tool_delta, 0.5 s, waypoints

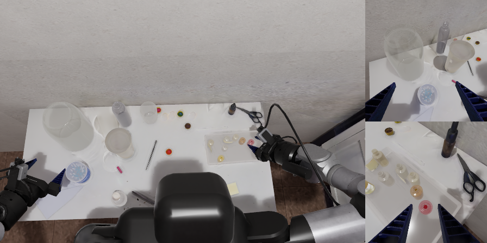R 282 1198 331, -52 70 48, 68 0 73, 44. L -435 973 188, 27 56 78, 95 -2 -32, 103. Camera 1254, 0 94 33, 100 0 0

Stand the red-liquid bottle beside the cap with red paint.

R478499524500500500469
